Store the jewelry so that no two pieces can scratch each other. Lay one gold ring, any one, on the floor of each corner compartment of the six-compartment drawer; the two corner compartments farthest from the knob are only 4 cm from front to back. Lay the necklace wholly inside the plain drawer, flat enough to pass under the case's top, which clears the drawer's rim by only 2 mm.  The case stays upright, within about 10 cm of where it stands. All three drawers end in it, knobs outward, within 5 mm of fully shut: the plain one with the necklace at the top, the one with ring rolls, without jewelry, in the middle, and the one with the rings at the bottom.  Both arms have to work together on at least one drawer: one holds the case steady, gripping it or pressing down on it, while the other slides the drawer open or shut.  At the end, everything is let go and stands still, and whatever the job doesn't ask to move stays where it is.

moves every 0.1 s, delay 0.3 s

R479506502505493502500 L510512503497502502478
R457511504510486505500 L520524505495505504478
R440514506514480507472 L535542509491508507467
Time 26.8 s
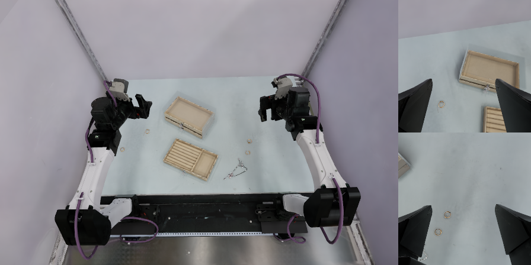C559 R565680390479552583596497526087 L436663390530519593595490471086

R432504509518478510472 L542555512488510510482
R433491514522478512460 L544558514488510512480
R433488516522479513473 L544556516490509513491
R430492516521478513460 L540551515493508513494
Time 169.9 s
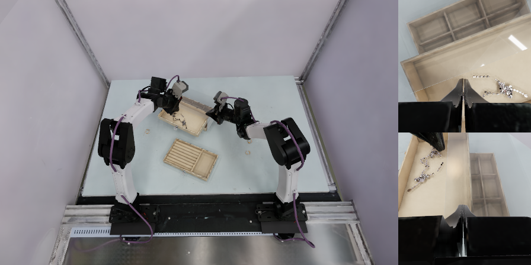C559 R500710407415517550550497587000 L467712415551571549565505424000

R500509497497499499500 L494499485503484494500
R499509496497499499500 L494500487504483494500
R499509497497499499500 L494497488504483493500
R499508497497499500500 L493495489505483493500
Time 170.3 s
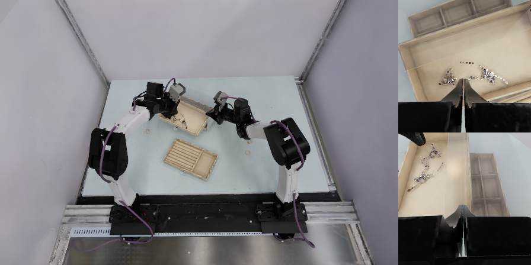C559 R500710407415517550550497587000 L466709406551567554571504429000

R500509497497499499500 L494494494505485494500
R500509497497499499500 L495495498504487495500
R500509497497499499500 L496497504503490497500
R500509497497499499500 L496499506502492498500
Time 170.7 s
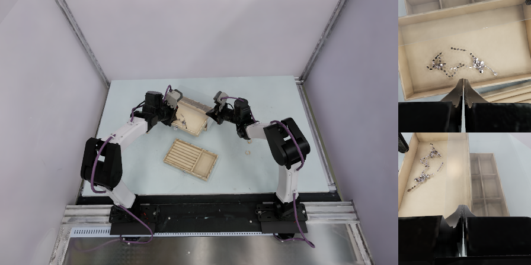C559 R500710407415517550550497587000 L465709399548564561578501438000

R500509497497499499500 L496501506502494499500
R500509497497499499500 L497502505502495500500
R500509497497499499500 L497502505501496500500
R500509497497499499500 L497501505501497500500
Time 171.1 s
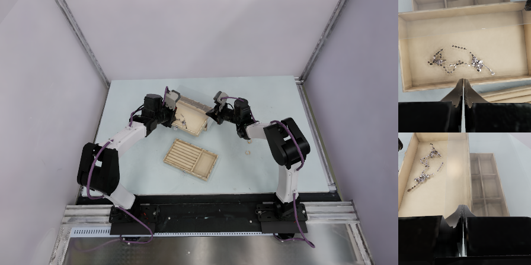C559 R500710407415517550550497587000 L464707398545561565582500443000

R499509497497499499500 L498500505501497500500
R500509497497499499500 L498501504
R500509497497499499500 L498502502
R500508497497499500500 L499503501
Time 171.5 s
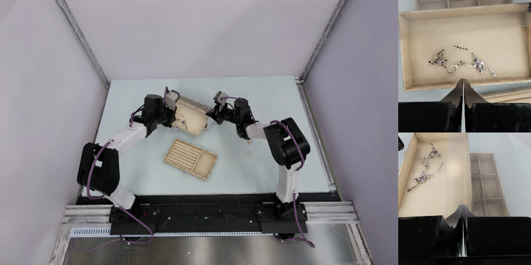C559 R500710407415517550550497587000 L464707399544560567583500445000

R500509497497499499500 L500503500
R499509496497499499500 L500504499
R499509496497499499500 L500504499
R500509497497499499500 L500504499
